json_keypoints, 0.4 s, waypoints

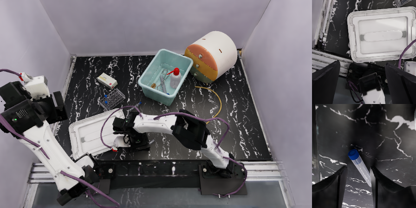R 120 64 17, -18 0 -98, 93 31 -17, 36. L 140 378 327, 61 18 -77, 28 -96 0, 67. Camera -179 -1 949, 50 1 -86, 0 -100 -1
{"right": {"points": [141.3, 64.2, 134.8, 94.1, 55.3, 21.4, 146.0, 72.7, 12.0]}, "left": {"points": [66.6, 356.8, 419.7, 151.7, 336.0, 326.9, 127.3, 419.7, 326.7]}}

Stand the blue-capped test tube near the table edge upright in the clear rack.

{"right": {"points": [141.4, 62.8, 134.7, 111.5, 59.9, 18.1, 130.1, 66.4, 14.9]}, "left": {"points": [66.5, 356.9, 419.7, 151.7, 336.0, 326.9, 127.1, 420.2, 326.8]}}
